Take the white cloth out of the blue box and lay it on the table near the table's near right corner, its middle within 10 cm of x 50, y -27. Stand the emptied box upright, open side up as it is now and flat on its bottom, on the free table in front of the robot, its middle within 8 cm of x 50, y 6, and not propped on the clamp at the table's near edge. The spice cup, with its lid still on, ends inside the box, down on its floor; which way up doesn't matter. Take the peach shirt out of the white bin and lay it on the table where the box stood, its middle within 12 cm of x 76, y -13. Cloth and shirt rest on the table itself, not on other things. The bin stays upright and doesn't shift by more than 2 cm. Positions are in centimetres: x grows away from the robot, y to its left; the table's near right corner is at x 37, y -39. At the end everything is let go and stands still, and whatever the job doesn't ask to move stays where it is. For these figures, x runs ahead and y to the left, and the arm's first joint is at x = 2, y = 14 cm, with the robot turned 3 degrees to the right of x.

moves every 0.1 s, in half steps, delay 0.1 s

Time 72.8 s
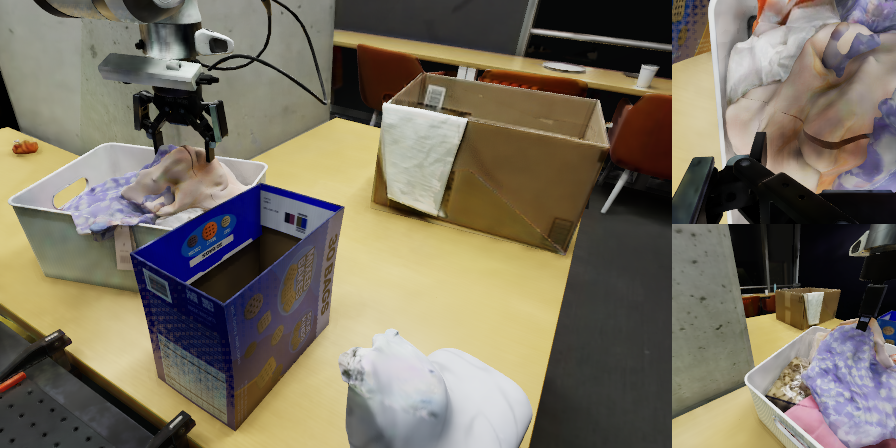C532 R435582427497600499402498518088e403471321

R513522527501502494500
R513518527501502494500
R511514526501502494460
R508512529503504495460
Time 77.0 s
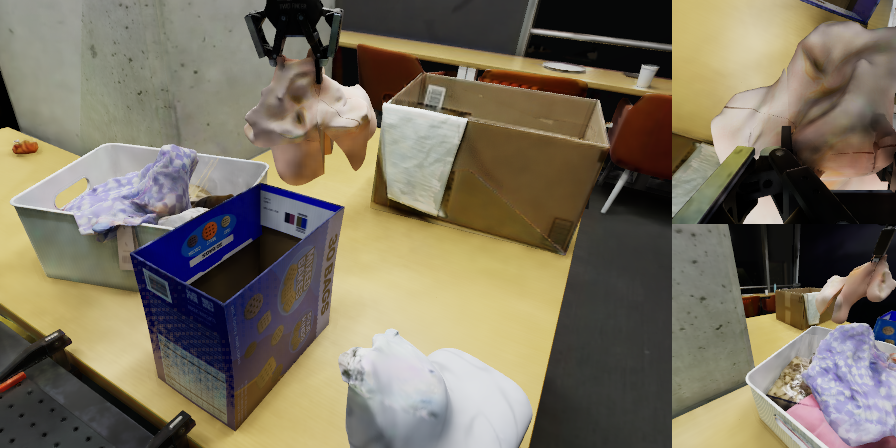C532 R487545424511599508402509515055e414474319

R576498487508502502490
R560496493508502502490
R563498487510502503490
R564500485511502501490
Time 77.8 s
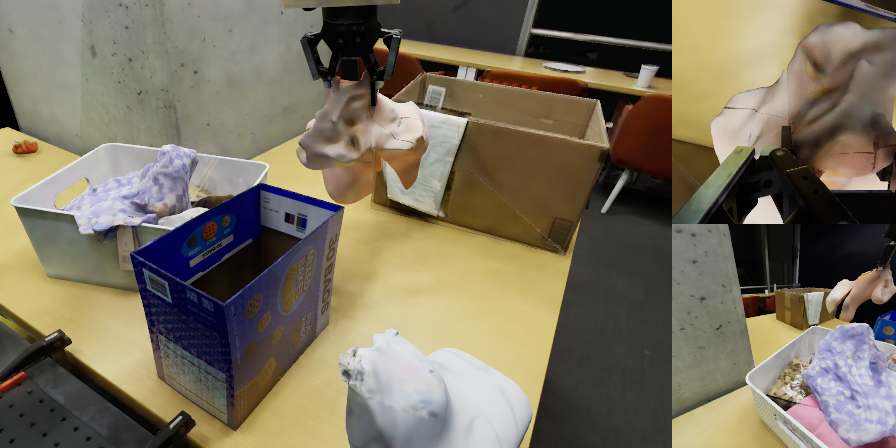C532 R507549415514599509403511523055e420477318

R572502478509504500490
R558498487508502502490
R559506485511502501490
R561512486511502501490
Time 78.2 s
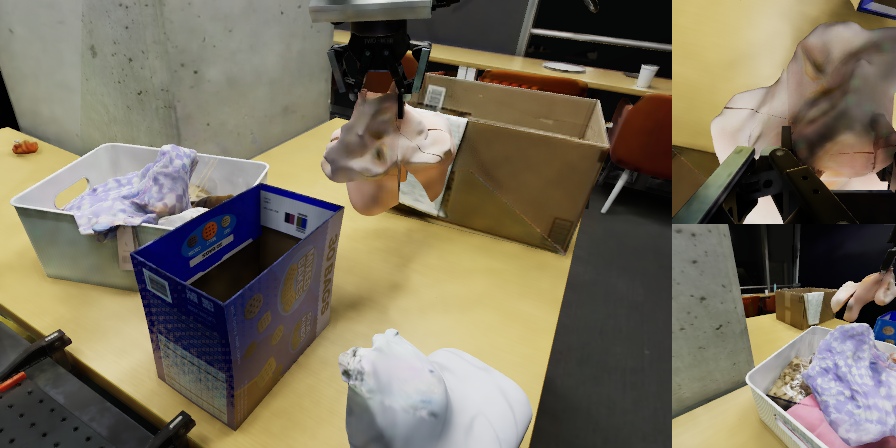C532 R518552409515598509405512528055e424480317

R571518480511504501490
R556510488511502501490
R552522491508502502490
R548536493507500504490
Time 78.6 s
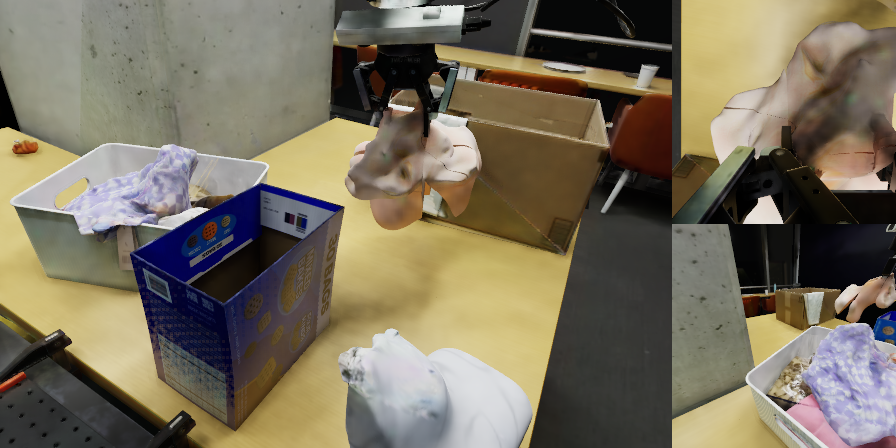C532 R527557404516598509406513532055e428483317

R551548492507500504490
R541536499507500504490
R535546502506498505490
R528554507505498507490
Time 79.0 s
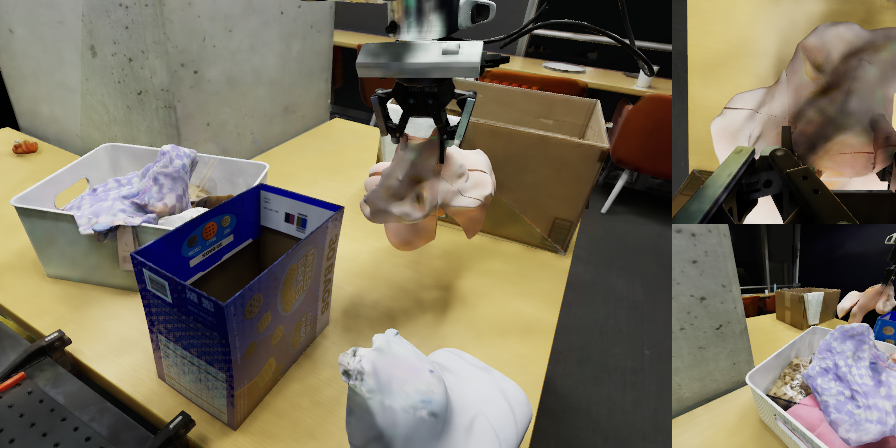C532 R533566401516599507407512534055e432488318

R525564508505498507490
R521548511508498506490
R521554511508498506490
R519558512506498505490
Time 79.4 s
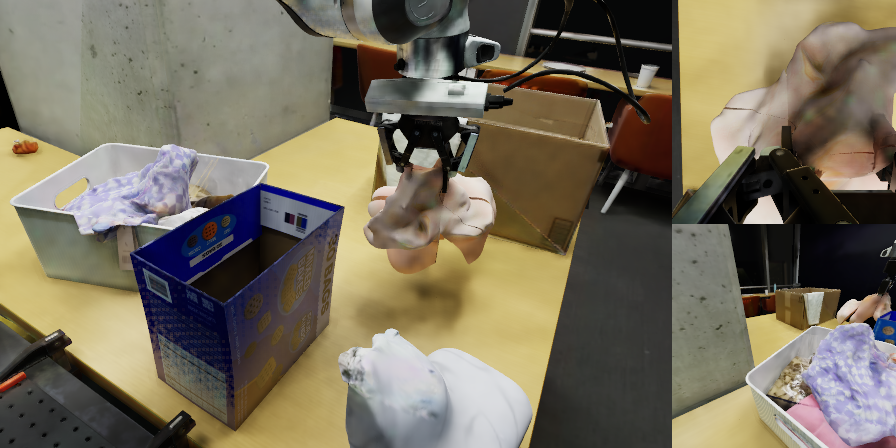C532 R535576400513599505407511535055e435493320

R517566511505498507490
R514550512506498505490
R516554513506498505490
R519558512506498505490
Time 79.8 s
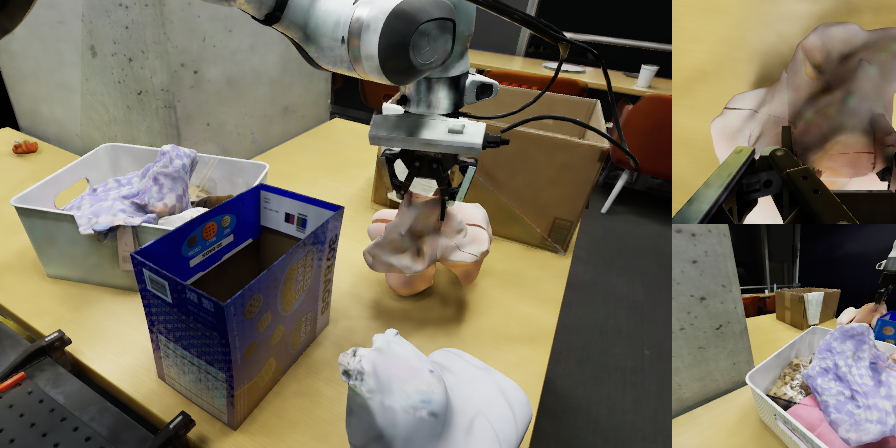C532 R536588399511599504407509535055e438499321

R519568512505498507490
R518552514506498505490
R519556512506500505490
R520554513506500505490
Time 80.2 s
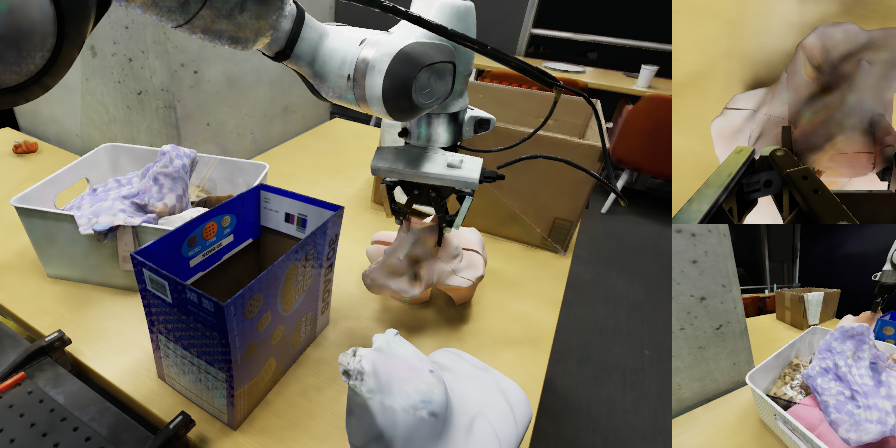C532 R537601398508600501407507536055e441507323

R520552513506500505490
R518548514506500505490
R515530514507500504490
R513522514509500505490
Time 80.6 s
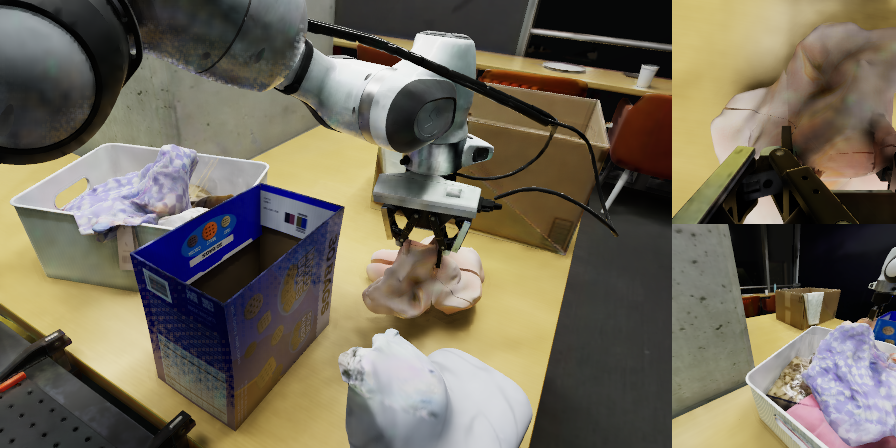C532 R538609398507600500407506536054e442513324

R511512514509500505490
R511508514510498503490
R509506514508498502490
R509506514508498502490
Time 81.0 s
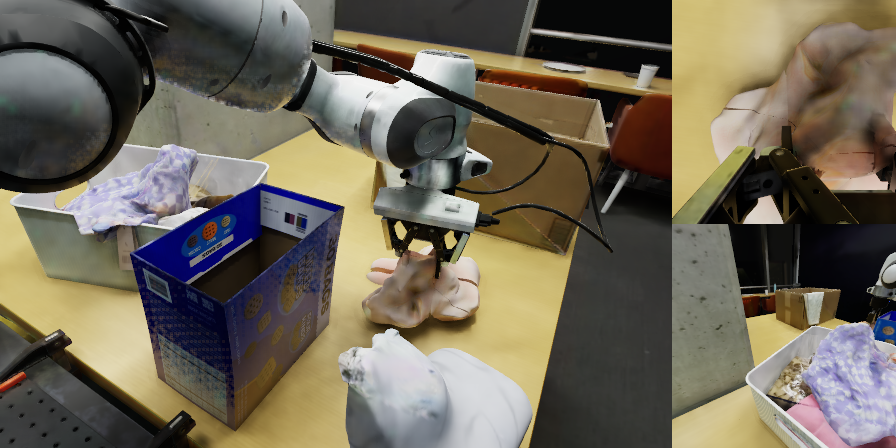C532 R538614398506600500407506537054e443517325

R509504514508498502490
R509504514508498502490
R509506514508498502490
R509506514508498502490
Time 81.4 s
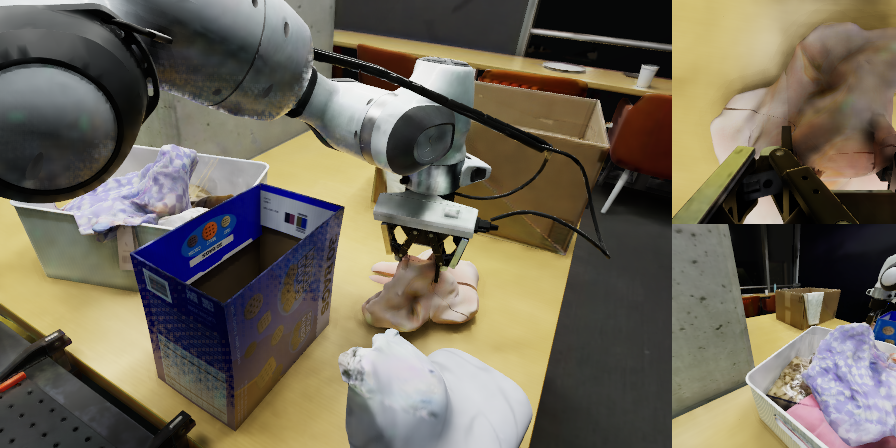C532 R539616398506600500407506537054e444519325

R507504513508498502490
R505504512508498502490
R505504512508498502490
R505504512508498502490
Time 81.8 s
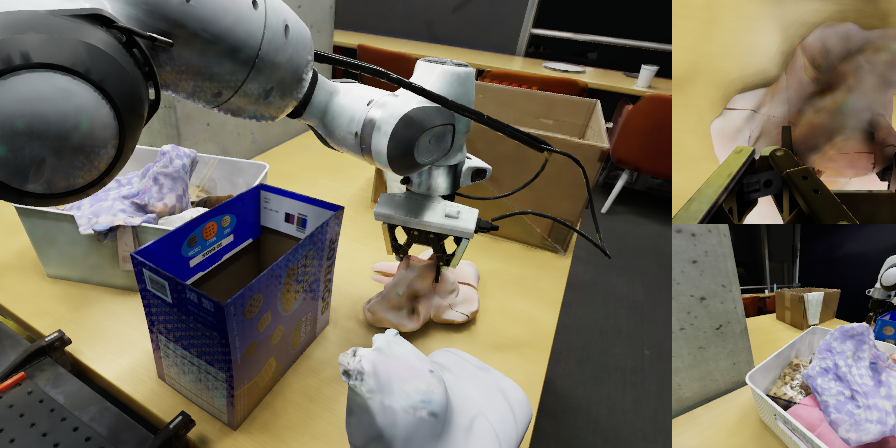C532 R539616398506600501407506537054e444520325

R505504512508498502490
R504504509508498502490
R503504508505498503490
R500504504
R500504504
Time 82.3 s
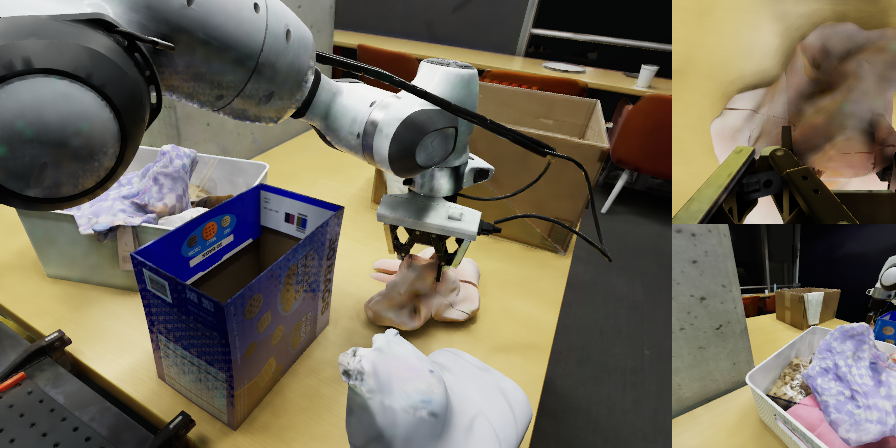C532 R540616399506600503407505536054e444520325

R498504504
R497504501
R496504500
R496504500
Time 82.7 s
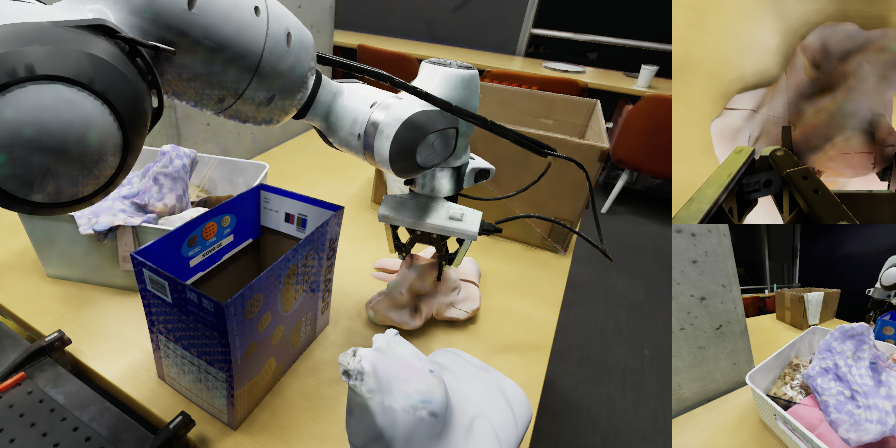C532 R540616400506600503407505536054e444521325

R496504500
R496504500501500503534
R496504500501500503534
R496504500501500503534
R496502500501500503526
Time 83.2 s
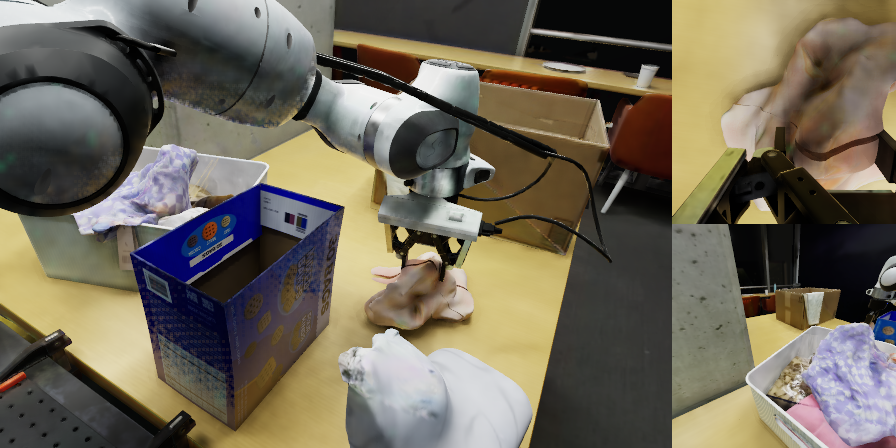C532 R540617400506600504407504536067e444521325

R498494499502500501516
R502488501502500501507
R502486501
R500488500
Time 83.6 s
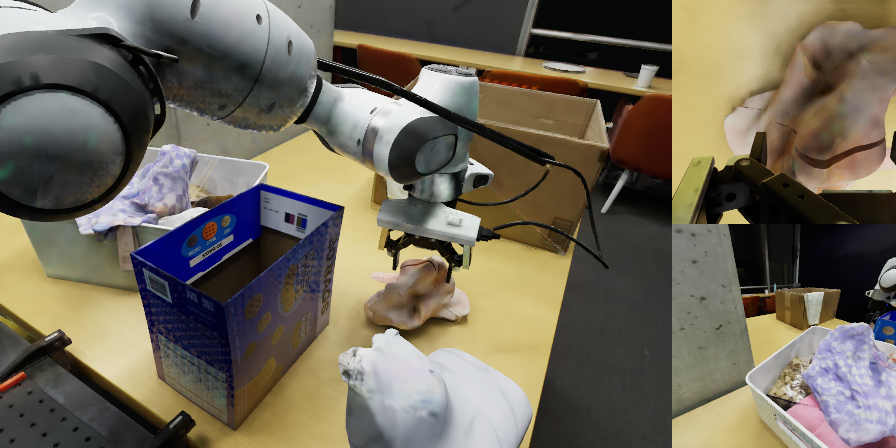C532 R540618400506600504407504536088e444522325

R496492498
R495494497
R493496496
R493496496
